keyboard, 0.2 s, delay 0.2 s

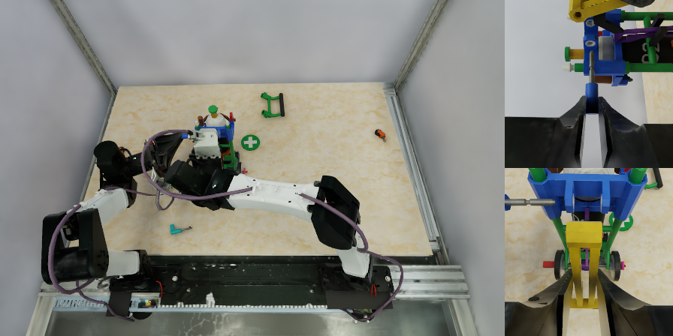R -140 746 450, -1 36 93, 100 0 1, 24. L -235 713 502, 93 0 38, 0 100 0, 14. Camera 946, -3 87 49, 100 4 0

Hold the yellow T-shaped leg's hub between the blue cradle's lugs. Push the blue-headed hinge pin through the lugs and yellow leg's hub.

R> x13 L> x13
